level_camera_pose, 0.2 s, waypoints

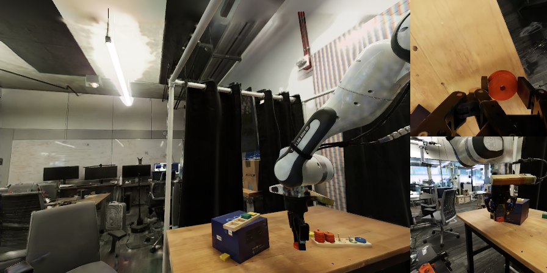R 323 306 642, 0 100 2, -17 2 -99, 36. Camera 389, 1 -15 99, 100 5 0
R581577411500600502483502401036

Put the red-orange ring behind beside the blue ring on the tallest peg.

R587576419500600500487500401000
